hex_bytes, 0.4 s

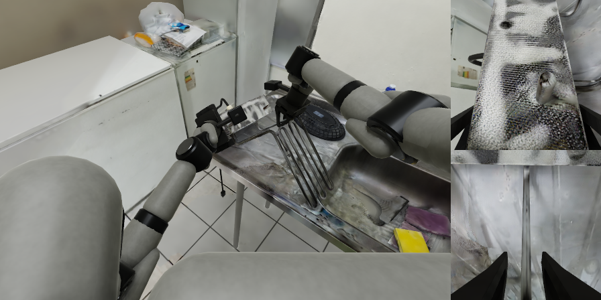R 190 473 573, -20 98 5, 73 11 68, 32. L -13 473 552, 30 53 79, 47 64 -61, 89. Base. Camera 573, 0 73 69, 100 0 0

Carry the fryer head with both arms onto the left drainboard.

7D87E26B2806804834A3892B8236FC7EE7F87DA001800800800
